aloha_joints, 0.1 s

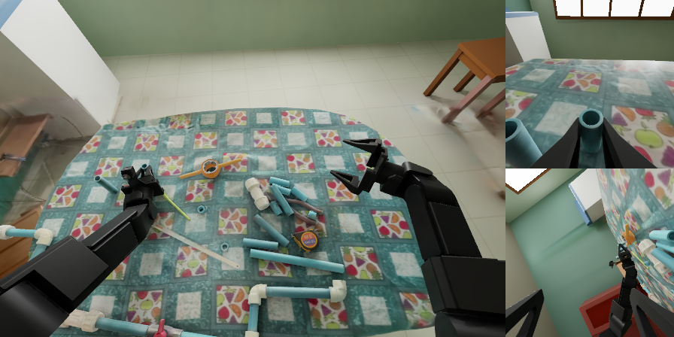R joints -6 16 -5 -76 -113 -24 68, 532 -193 165, 47 88 -7, -49 19 -85, 88. L joints 12 -29 -41 53 57 18 32, 582 381 38, 96 21 -18, 21 -98 0, 21. Torso joints 0. Base. Camera 219 21 654, 50 2 -86, 0 -100 -3
[0.217, -0.509, -0.713, 0.917, 0.986, 0.319, 0.556, 0.21, -0.099, 0.281, -0.086, -1.327, -1.975, -0.422, 1.184, 0.88, 0.000, 0.000, 0.000, 0.000]

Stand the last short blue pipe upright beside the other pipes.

[0.222, -0.501, -0.713, 0.895, 0.987, 0.311, 0.567, 0.00, -0.099, 0.281, -0.086, -1.327, -1.975, -0.422, 1.184, 0.88, 0.000, 0.000, 0.000, 0.000]
